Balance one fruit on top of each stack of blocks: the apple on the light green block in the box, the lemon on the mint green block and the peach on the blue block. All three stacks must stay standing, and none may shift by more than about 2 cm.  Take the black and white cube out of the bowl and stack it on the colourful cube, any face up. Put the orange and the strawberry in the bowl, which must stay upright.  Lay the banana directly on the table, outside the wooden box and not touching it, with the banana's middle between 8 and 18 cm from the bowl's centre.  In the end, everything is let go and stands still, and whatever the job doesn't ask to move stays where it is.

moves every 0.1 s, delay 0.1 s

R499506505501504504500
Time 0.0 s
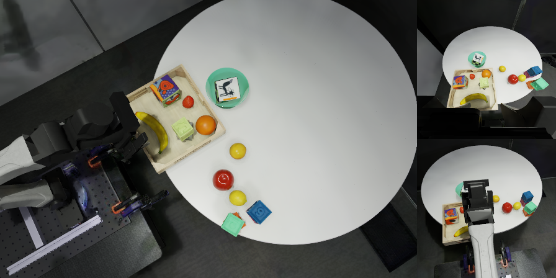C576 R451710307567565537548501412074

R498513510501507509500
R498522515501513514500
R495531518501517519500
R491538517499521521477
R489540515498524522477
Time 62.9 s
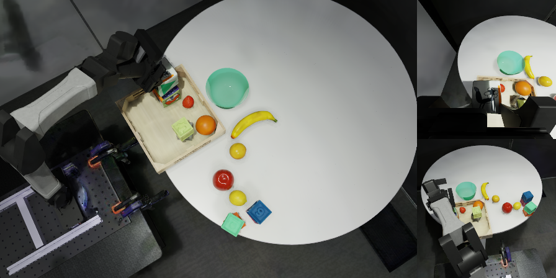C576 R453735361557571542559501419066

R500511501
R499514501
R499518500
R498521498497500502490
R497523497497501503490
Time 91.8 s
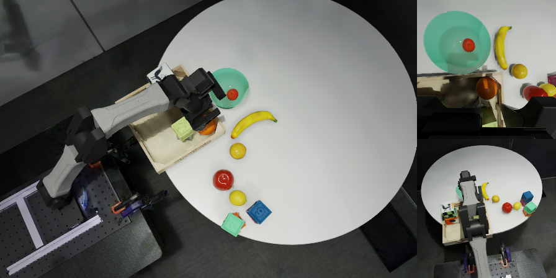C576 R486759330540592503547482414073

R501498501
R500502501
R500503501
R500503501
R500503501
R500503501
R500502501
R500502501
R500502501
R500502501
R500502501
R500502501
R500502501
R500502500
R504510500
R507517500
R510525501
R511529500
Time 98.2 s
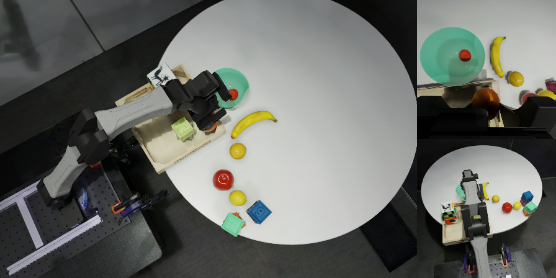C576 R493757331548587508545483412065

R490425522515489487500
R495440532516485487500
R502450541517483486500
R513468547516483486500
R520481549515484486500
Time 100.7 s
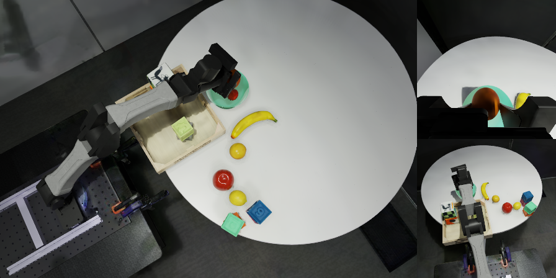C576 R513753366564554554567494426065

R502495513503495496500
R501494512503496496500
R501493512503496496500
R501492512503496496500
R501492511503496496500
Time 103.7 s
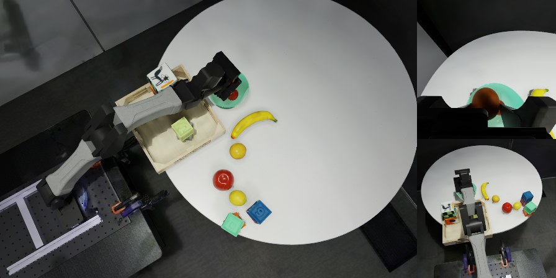C576 R512761369560553560565511425065

R497512495500501503500
R497511495500501503500
R497512495500501503500
R496512495499502504500
R497511495499501504500
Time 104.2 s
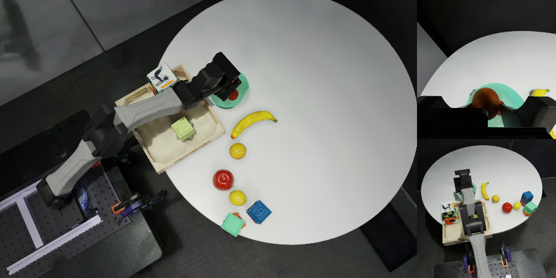C576 R511762369560552560565512425065

R498506496
R499505496
R498504497
R498504498
R497504499
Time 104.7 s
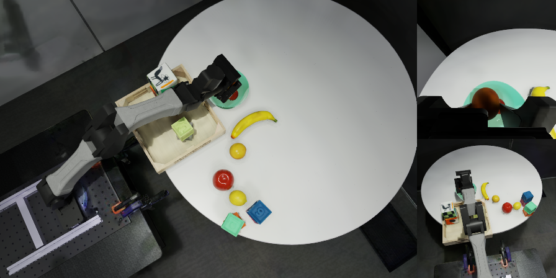C576 R512763368560553560564513425065

R497504499
R498503499
R498502500
hold
hold
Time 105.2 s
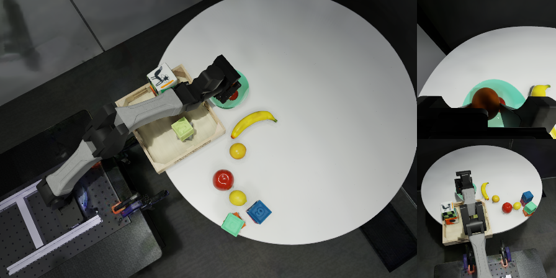C576 R511764368559555560564513424065

hold
hold
R500500501500500499514
R500500501500500499509
R500499501500500499506
R502497501
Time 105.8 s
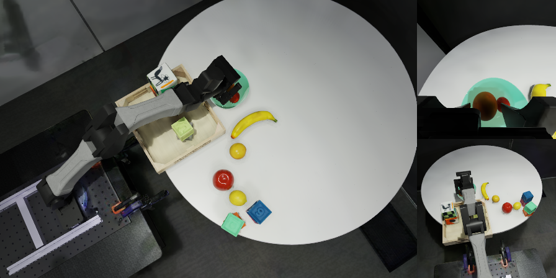C576 R511765367559555559564513424075

R502497501
R502497500
R502497500
R502497500
R502497501
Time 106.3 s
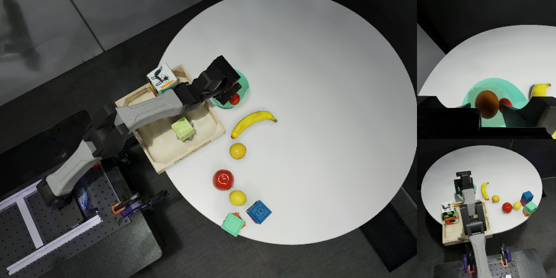C576 R511765367559555559564513424074

R502497501
R501498500
R501498500
R501498500
hold
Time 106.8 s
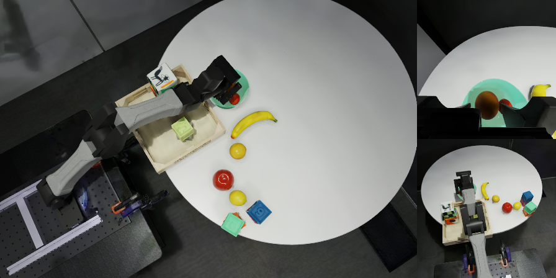C576 R511765368559554560564513424074

hold
R500477500502500498500
R501455499503500497500
R500438490503501496500
R499421482502501496500
R501429483502501496500
R503435468501502497500
R501449454498503499500
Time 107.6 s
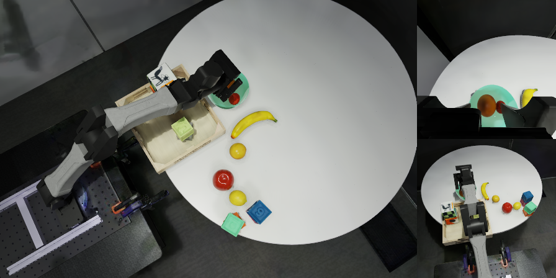C576 R512749365562550560564512424074

R498468446496503502500
R498479444495503502500
R498484448496502501500
R495489466497500501500
R493490469497499500500
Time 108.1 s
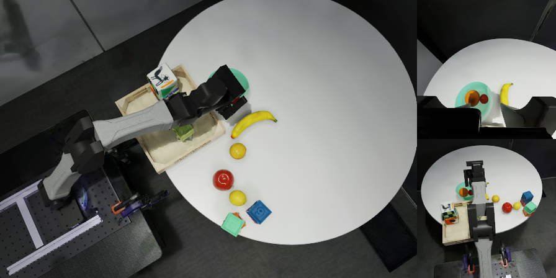C576 R514741345566553553557510419074

R493488467498499499500
R493486460498500499500
R498480469500499497500
R501478465500500495500
R499480464500500495500
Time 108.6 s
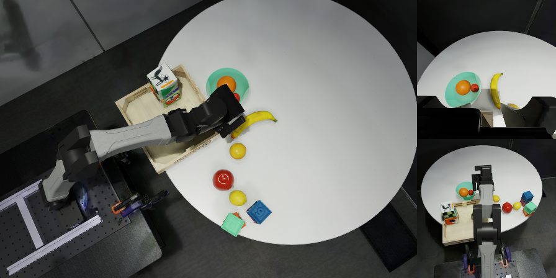C576 R512744330565558549555509417074

R495484461499500495500
R498482471500500495500
R498483470500500495500
R496484469500500494500
R492486464499500495500
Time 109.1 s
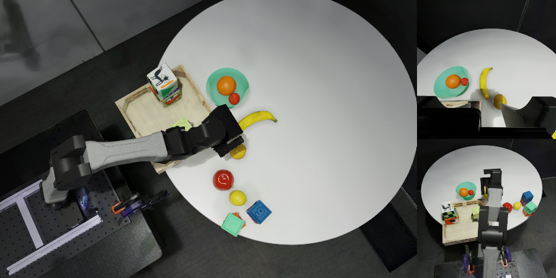C576 R511746316567559545551507414074

R496484471500500495500
R497484470500500494500
R494486469500500494500
R489490465499500495500
R493488472499500495500
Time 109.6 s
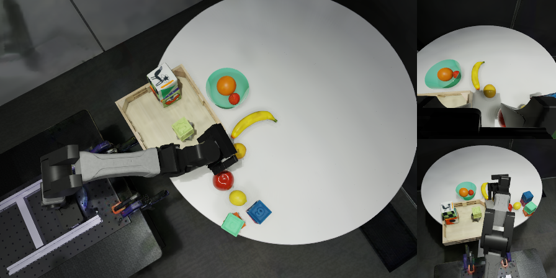C576 R507749302568560541548505412074

R494490472499500495500
R492493473499500495500
R487498468499500495500
R490496473499500496500
R492498474499500495500
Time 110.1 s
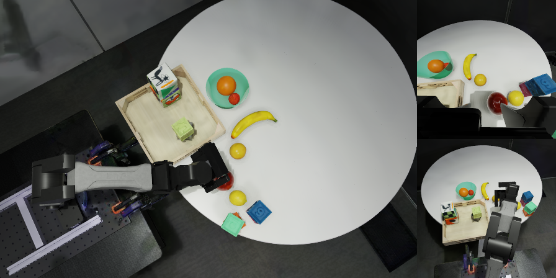C576 R502754288569562536544504410074

R494497479499500494500
R492498481499499494500
R494497482499499495500
R499490489500499494500
R502490494500498494500
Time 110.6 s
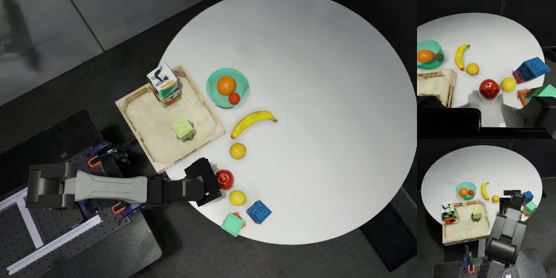C576 R496761279569564533541503409074

R503491498500498494500
R502493498500498495500
R501495497500498496500
R500497496500499496500
R500498496500499497500
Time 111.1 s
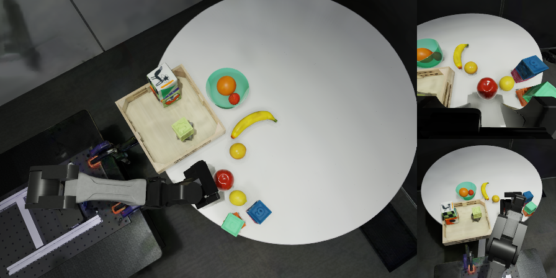C576 R496762277571562533541501409074

R500500496
R501500497
R501499498
hold
hold
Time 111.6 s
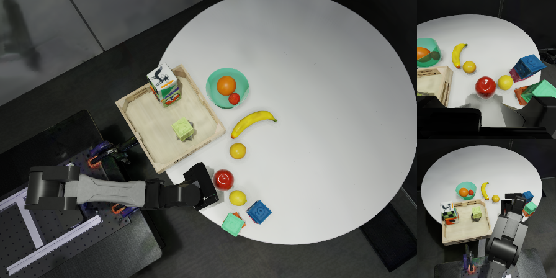C576 R496763276572561532541500409074

hold
hold
hold
hold
hold
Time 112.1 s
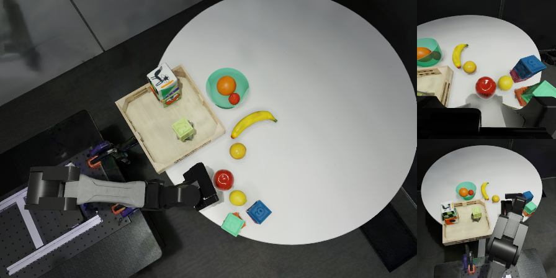C576 R496763276572561533542500409074

hold
hold
R506505503
R511510507
R517514510
R520514510
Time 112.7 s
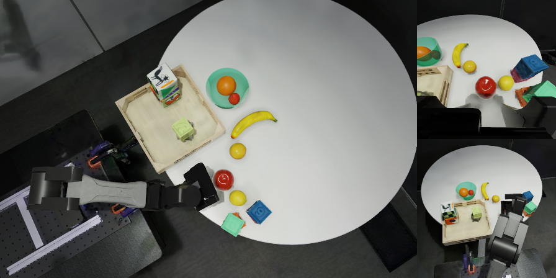C576 R496766276571561534542501409074

R522507511
R519500508
R518498506500501497500
R517499505
R516501506
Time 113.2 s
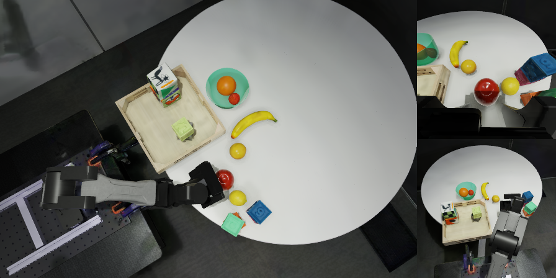C576 R501770279571562535544501410074

R514502506
R513502507
R514502507
R514501506
R512499505
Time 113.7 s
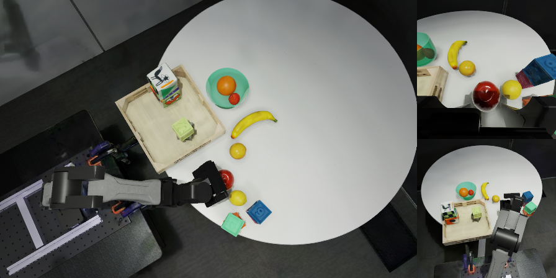C576 R503773280571562535544501410074

R510498504
R509497504
R509497504
R508497504
R508497503
R506498503
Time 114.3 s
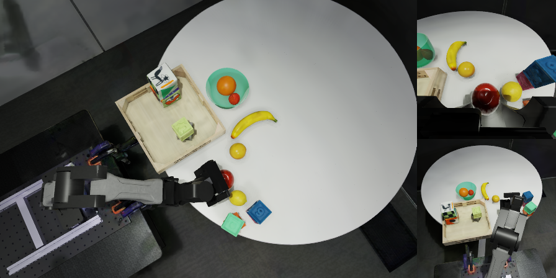C576 R505773280571561535544500410074

R504499501
hold
hold
hold
hold
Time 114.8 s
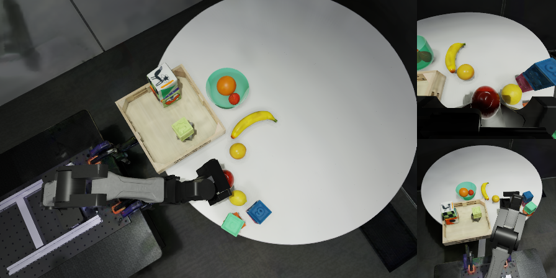C576 R506772281572561534542500409074

hold
R499500500500500500495
R499500500500500500495
R499500500500500500493
R499500500500500500493
R499500500500500500495
R499500500500500500493
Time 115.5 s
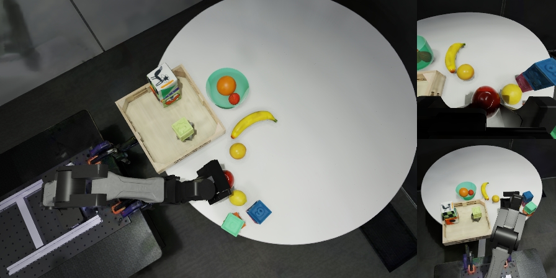C576 R506772281572561534542500409067

R499500500500500500495
R499500500500500500495
R499500500500500500507
hold
hold
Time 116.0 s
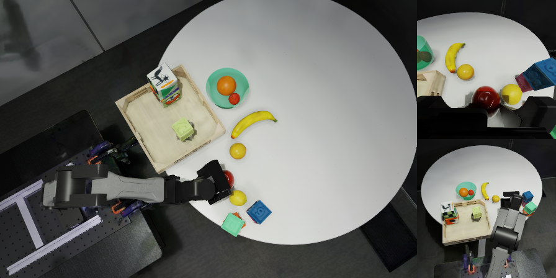C576 R506772281572561534542500409066

hold
R502483500500500498500
R504465501500500496500
R501448504501500495500
R499433507501500495500
R492422516501500495500
R483421522
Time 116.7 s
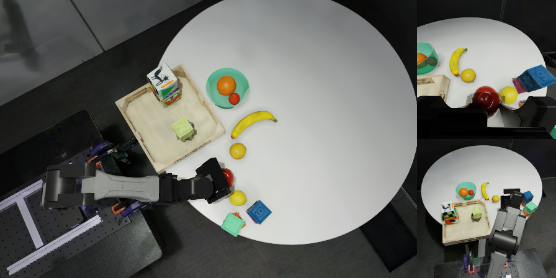C576 R505762282574559534542499409066

R471430531500499500500
R463439535
R457450538500500504500
R453458538500501506500
R455469533500501506500
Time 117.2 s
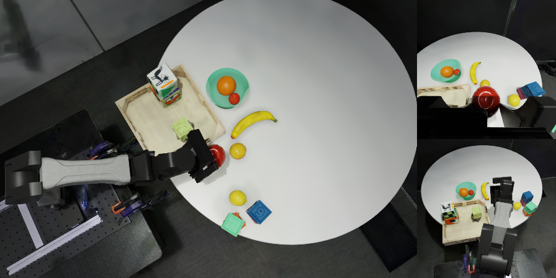C576 R496736297575555537546498411066

R459478527499502506500
R463483523499503505500
R473490512499503505500
R473494514499503504500
R472496517499503504500
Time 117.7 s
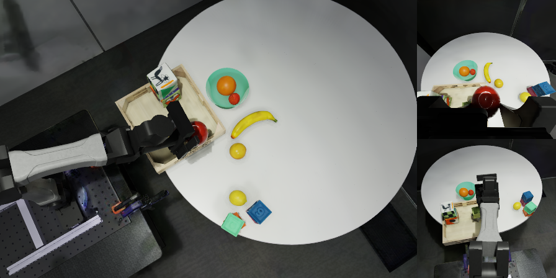C576 R483728311572558539548500412066

R471496520499502503500
R475496517
R481502510
R486507504500503502500
R488510503499503501500
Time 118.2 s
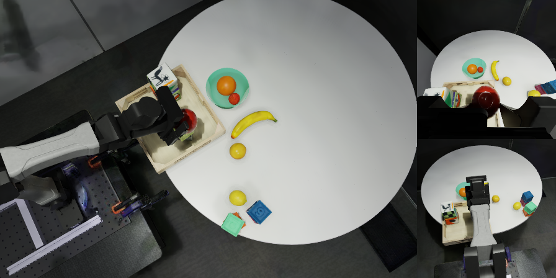C576 R475729320570560539548501412066

R490506506
R493502508
R497499505502501497500
R500499502502502497500
R501500501502501497500
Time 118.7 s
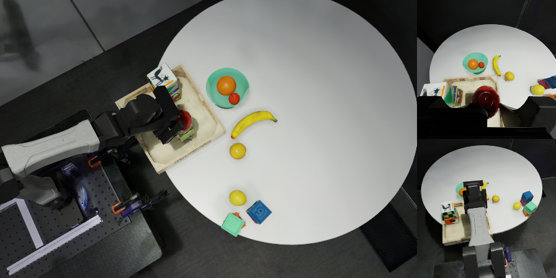C576 R471735322569563537547500412066

R501500502502501498500
R500501503
R500499503
R500499502
hold
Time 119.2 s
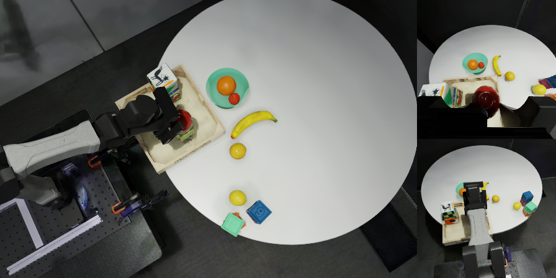C576 R471736322569561537547501412066

hold
hold
hold
hold
hold
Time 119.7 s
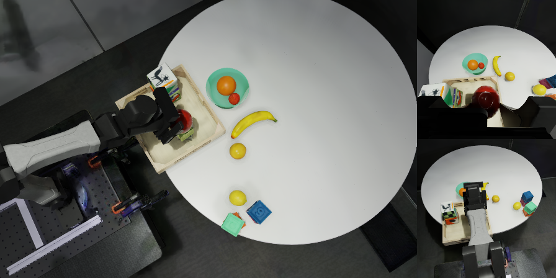C576 R471736322570561537546501411066

hold
R499505500
R499511500
R499511500
R501510501
R503508502
R503510502
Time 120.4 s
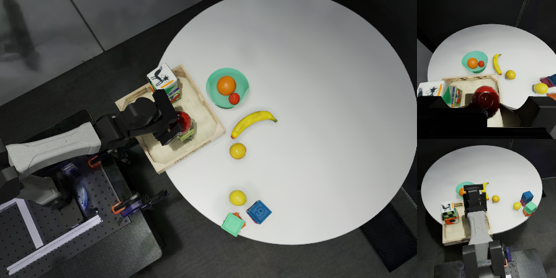C576 R471739322570561537546501411066

R502511501
R501512501
R501514501
R501513501
R501513501
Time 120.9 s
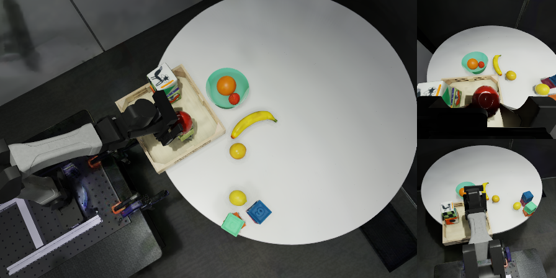C576 R471741322571559538546501411066

R501512501
R501510501
R501509500
R501508500
R501508500
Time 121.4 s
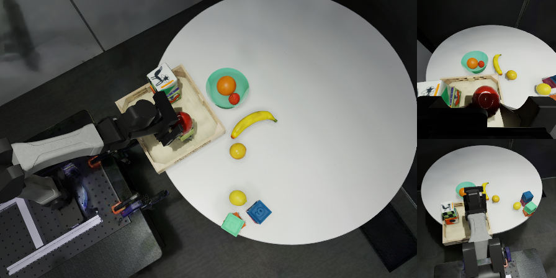C576 R471742322571559538546501411066

R500508500
R500508500
R500507499
R500504499
hold
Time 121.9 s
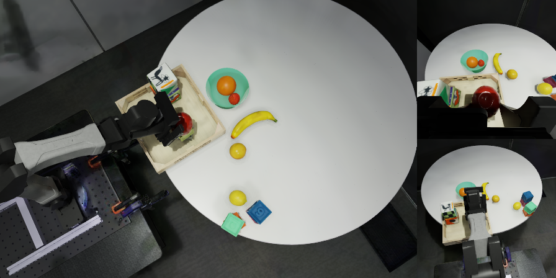C576 R471744323570560538546501411066

hold
hold
R500501500499500500514
R500501500499500500508
R500500500499500500505
hold
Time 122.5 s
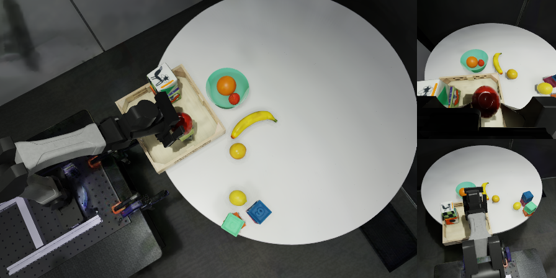C576 R471744322570560537546501411074

hold
hold
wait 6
R499482499501500498500
R498464499503500496500
R496447494503500496500
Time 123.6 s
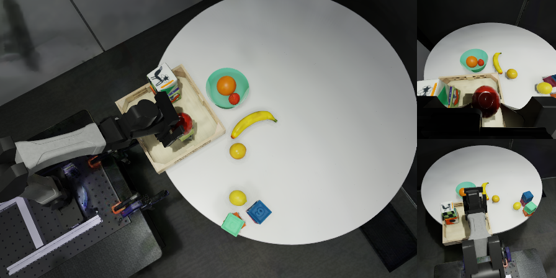C576 R471744322570561537546501411073

R494432490503500496500
R493426483502500498500
R489431477500499501500
R496460465497498504500
R502486458496496506500
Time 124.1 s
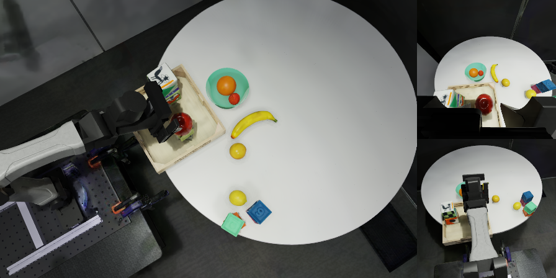C576 R472718320575554538545501411073

R504506461496495507500
R508521471497494506500
R514527485499492504500
R521533490500492502500
R518527495501493500500
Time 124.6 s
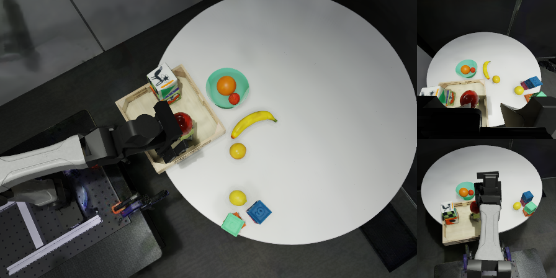C576 R477720306571560537546500411073

R520527494502495498500
R522526496502495496500
R527530495503496496500
R522526495502497496500
R522527495502497496500
